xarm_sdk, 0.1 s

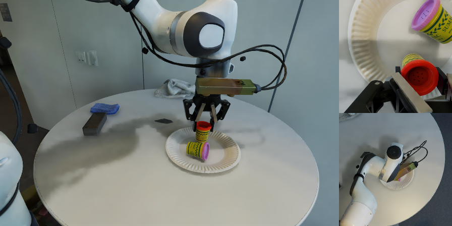R 435 -270 57, -2 2 -100, -47 88 2, 51. Camera -51 -359 339, 83 35 -43, 40 -92 2
arm.set_servo_cartesian([434.5, -270.2, 56.6, 178.7, -0.3, -151.6])
arm.set_gripper_position(492)

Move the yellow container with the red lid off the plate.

arm.set_servo_cartesian([423.6, -310.6, 99.3, 179.7, 0.2, -143.1])
arm.set_gripper_position(98)
